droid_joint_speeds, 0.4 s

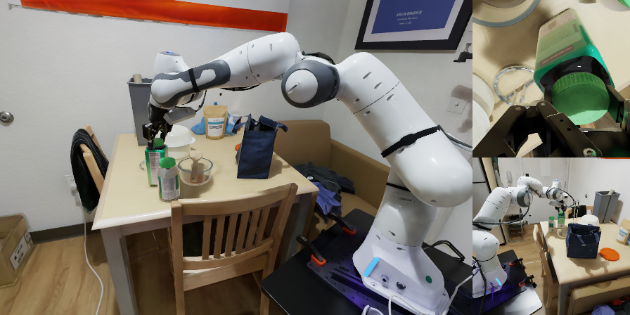R joints 23 48 -3 -63 2 128 -1, 782 307 187, 27 10 -96, -36 93 -1, 58. Camera -55 644 537, 67 -62 -42, -66 -75 7

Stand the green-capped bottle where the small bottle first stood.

[0.00, 0.00, 0.00, 0.00, 0.00, 0.00, 0.00, 0.80]
